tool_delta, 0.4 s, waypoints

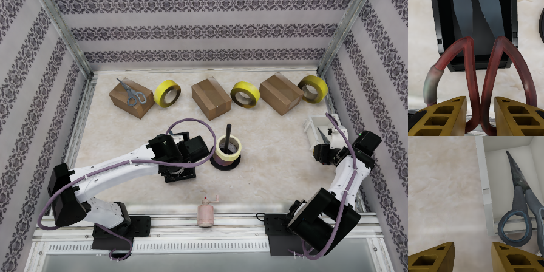R 423 835 408, -4 79 61, 100 8 -5, 29. L -97 794 327, -5 95 30, 99 1 12, 22. Camera 961, -1 87 49, 100 1 0

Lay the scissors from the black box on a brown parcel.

R489538502494505495501 L500500500500500500478
